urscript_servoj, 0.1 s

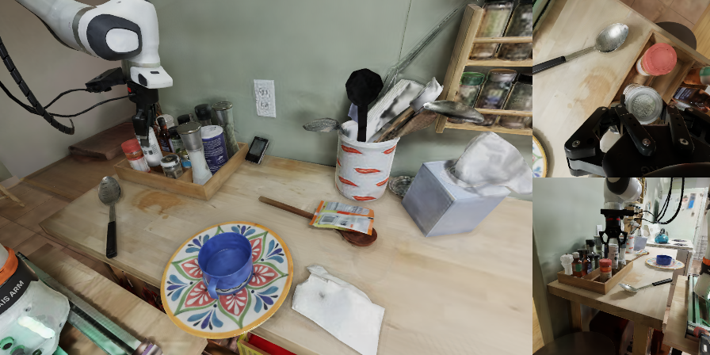R joints 17 -3 -9 -138 17 128 51, 444 110 151, -15 21 -97, 83 56 0, 49. Camera 22 -546 469, 69 43 -58, 48 -87 -8
servoj([0.3009, -0.0449, -0.1588, -2.4013, 0.2900, 2.2370, 0.8975])
rq_move(113)

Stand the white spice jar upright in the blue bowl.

servoj([0.3006, -0.0514, -0.1579, -2.4020, 0.2882, 2.2318, 0.9009])
rq_move(228)
